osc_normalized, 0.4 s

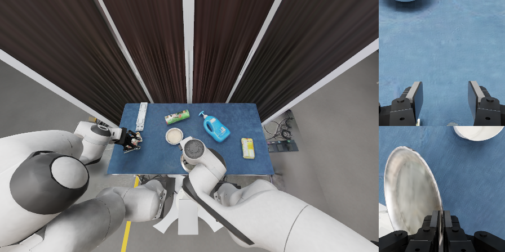R 206 -15 174, 2 -2 -100, 52 -85 2, 4. L 304 370 110, 1 -56 -83, -100 -4 2, 42. Camera 121 -1 898, 38 3 -93, 4 -100 -1

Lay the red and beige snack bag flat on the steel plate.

[0.275, -0.237, 0.050, 0.098, 0.084, 0.078, 1.00, 0.093, 0.087, -0.051, 0.211, 0.053, 0.170, -0.99]
